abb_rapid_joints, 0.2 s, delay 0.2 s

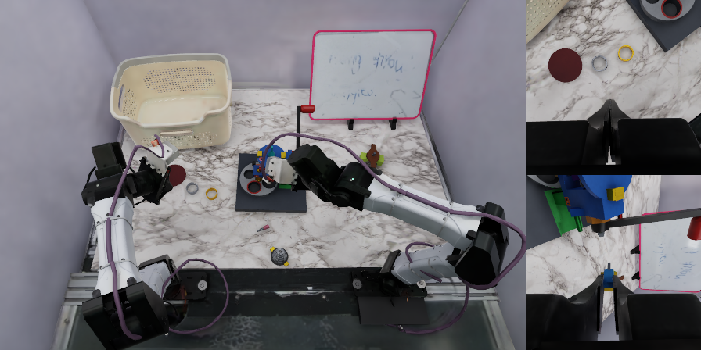R joints 57 77 64 -37 29 -43, 268 -90 207, 70 19 -69, 71 -11 69, 12. L joints 17 56 50 -52 39 45, 233 296 176, 58 -46 -67, -62 -79 0, 0. Camera -168 55 940, 49 -1 -87, -1 -100 1
T_ROB_R: MoveAbsJ [56.5,76.7,64.2,-37.5,28.6,-43.1], vmax, fine, tool0;
T_ROB_R: g_MoveTo 11.6;
T_ROB_L: MoveAbsJ [17.3,55.6,49.9,-52.3,39.1,45.4], vmax, fine, tool0;
T_ROB_L: g_MoveTo 0.0;

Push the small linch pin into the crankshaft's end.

T_ROB_R: MoveAbsJ [56.6,77.6,63.7,-36.4,27.3,-42.9], vmax, fine, tool0;
T_ROB_R: g_MoveTo 0.0;
